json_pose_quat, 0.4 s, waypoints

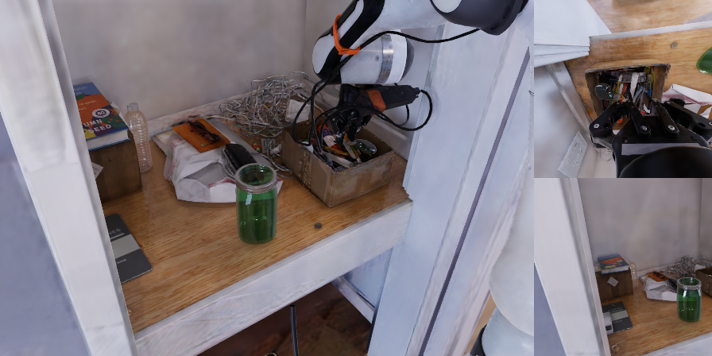R 572 -223 151, 14 -3 -99, 15 99 -1, 31. Camera -81 509 756, 64 -48 -60, -60 -80 0
{"arm": {"position": [0.572, -0.223, 0.151], "rotation": [0.071, 0.077, 0.994, -0.009], "gripper": 0.031}}

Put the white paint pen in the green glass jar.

{"arm": {"position": [0.548, -0.219, 0.095], "rotation": [0.174, 0.100, 0.979, -0.018], "gripper": 0.030}}
